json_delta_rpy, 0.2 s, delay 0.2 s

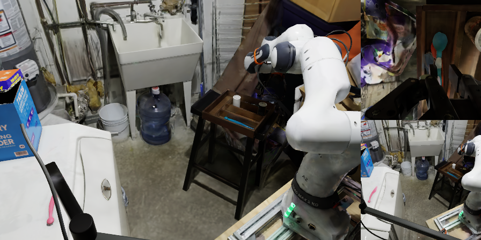R 602 -511 -113, 8 -12 -99, -30 94 -14, 21. Camera -196 648 756, 63 -47 -62, -60 -80 0

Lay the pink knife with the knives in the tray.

{"arm": {"position": {"x": -0.9, "y": 0.8, "z": 3.6}, "grip": 0.62}}
